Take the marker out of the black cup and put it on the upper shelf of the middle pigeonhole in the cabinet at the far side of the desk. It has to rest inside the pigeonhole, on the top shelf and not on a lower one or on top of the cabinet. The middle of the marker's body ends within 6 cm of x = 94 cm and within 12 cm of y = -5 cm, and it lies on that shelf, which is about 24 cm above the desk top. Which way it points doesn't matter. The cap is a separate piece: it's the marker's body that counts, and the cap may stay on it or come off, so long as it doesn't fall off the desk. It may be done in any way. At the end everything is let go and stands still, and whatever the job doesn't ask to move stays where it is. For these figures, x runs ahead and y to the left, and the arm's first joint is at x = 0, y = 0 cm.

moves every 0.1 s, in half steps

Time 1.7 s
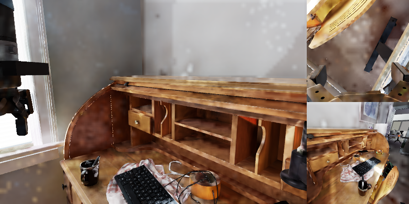C510 R424538345498600498493498400085

R503506518501502502462
R509512537501504504462
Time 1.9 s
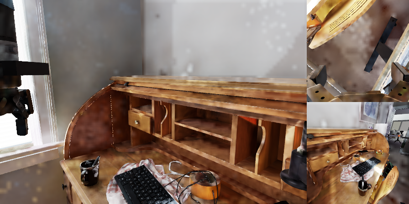C510 R424539346498600498492498400085

R516526576502508508462
R525538612504510513463
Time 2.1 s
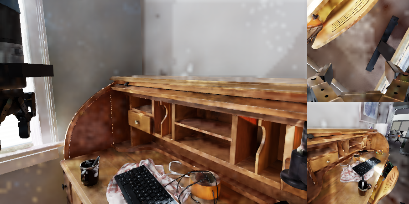C510 R425540349497600499491498400062

R533548647505514517477
R536558671506516519492
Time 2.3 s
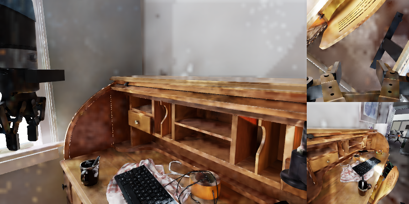C510 R427542357494600500488499401047

R539564687506518521500
R541568696506518521500
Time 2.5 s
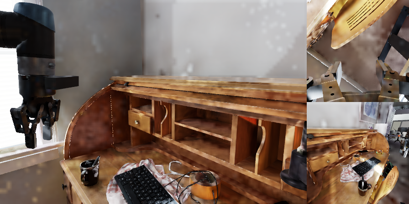C510 R429546368490599501485500401047

R541572701505518524500
R541574701505520524500
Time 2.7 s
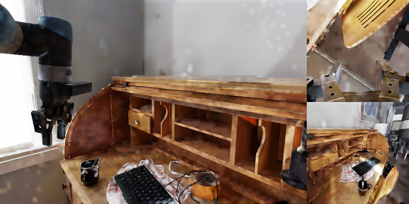C510 R432550380485599503481500402047

R541578701505520524500
R540582699505520524500
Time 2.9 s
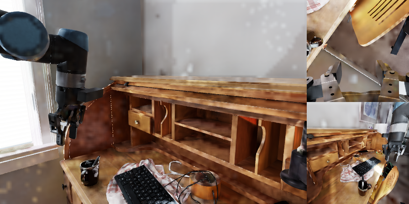C510 R435554392481598505477500403047

R539588697507520523500
R538594693507520523500
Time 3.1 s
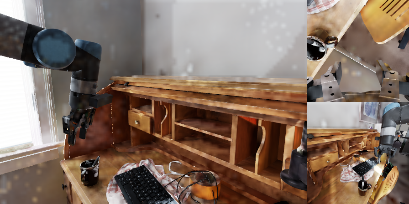C510 R438559404476597507473500404047

R535602673506518521500
R530606652506516519500
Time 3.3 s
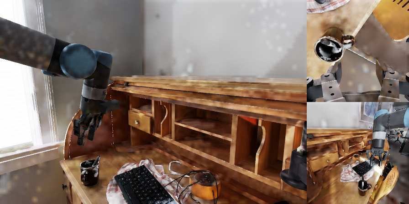C510 R440564415472596510469501405047

R521596615503512516500
R514582583501510512500
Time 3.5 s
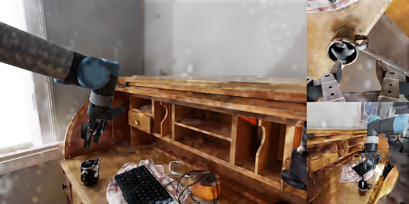C510 R442570423470595511466500406047

R507558552500506508500
R503538530502504506500
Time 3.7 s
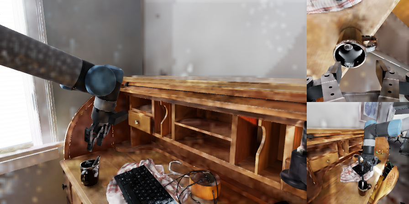C510 R442574426468594512465500406047

R501522516
R498512509
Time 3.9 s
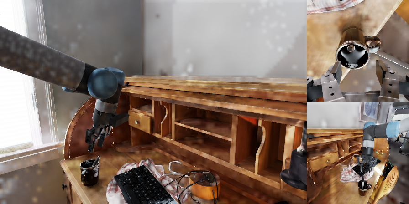C510 R442576427467594513464500407047

R499508504
R499504502
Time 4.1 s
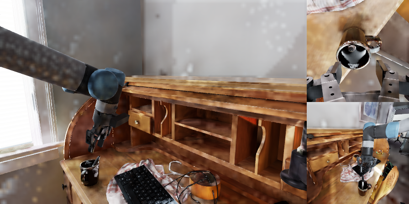C510 R442576428467594513464500407047

R498504501
hold
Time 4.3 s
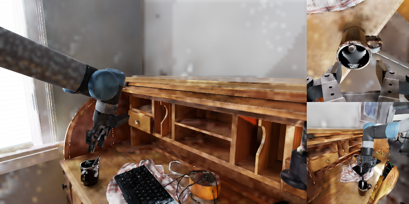C510 R442576428467593513464500407047

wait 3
R500514506501498504500
R501528512503496510500
R501550516504494513500
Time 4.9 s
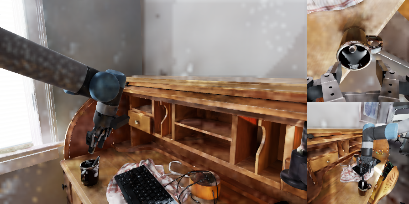C510 R442578429465593513465500406047

R504566520506494519500
R505570515505494517500
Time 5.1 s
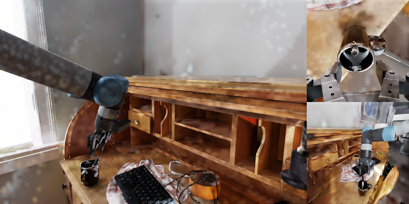C510 R442582430462591514466500406047

R503568510504496513500
R504558505503496512500
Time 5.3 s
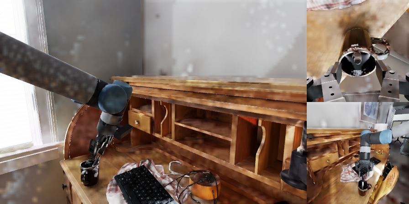C510 R442586431459590514467500406047

R502550501502498508500
R504536499502498506460
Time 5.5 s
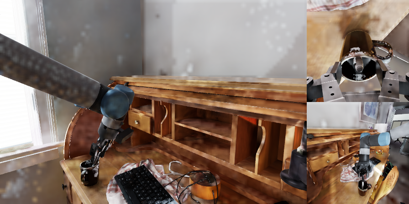C510 R442589431457589514468499405047

R504524499501500504460
R503514497501500502460
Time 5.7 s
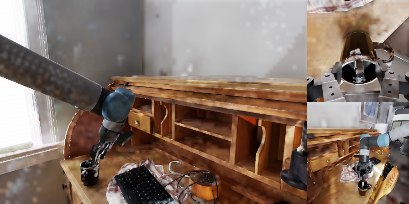C510 R442591431456589514468499405038

R501508498
R501504498500500500469
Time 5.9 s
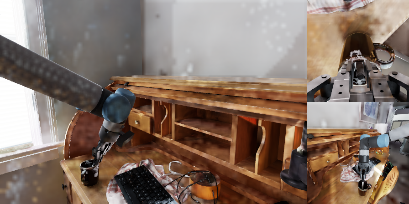C510 R442591431456589514468500405014

R501504498500500500484
R501504498500500500488
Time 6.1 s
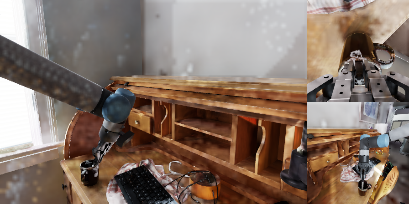C510 R442591431456589515468500405012

R501502498500500500488
R501502498500500500488
R501502498
R501502498
R501502498
R501502498
R501502498
R501502498
R501502498
R501502498
R501482496498500494490
R501462496497500488490
R500416494493500477490
